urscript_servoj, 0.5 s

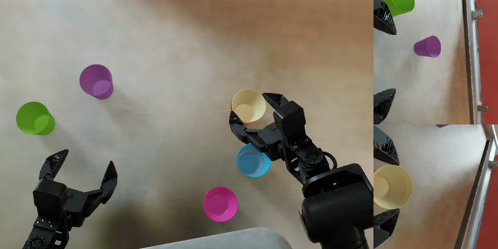R joints 11 -21 15 -124 -6 48 17, 432 -101 109, 65 45 -61, 57 -82 0, 78. L joints 58 14 5 -144 11 26 1, 279 233 147, 82 -12 -56, -16 -99 -2, 92. Camera 186 16 1046, 19 2 -98, 9 -100 0
servoj([0.1911, -0.3708, 0.2557, -2.1574, -0.1121, 0.8314, 0.2942]) # right
rq_move(40) # right
servoj([1.0161, 0.2474, 0.0832, -2.5214, 0.1910, 0.4472, 0.0242]) # left
rq_move(0) # left

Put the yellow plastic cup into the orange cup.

servoj([0.1885, -0.3738, 0.2640, -2.1175, -0.1071, 0.7918, 0.3000]) # right
rq_move(0) # right
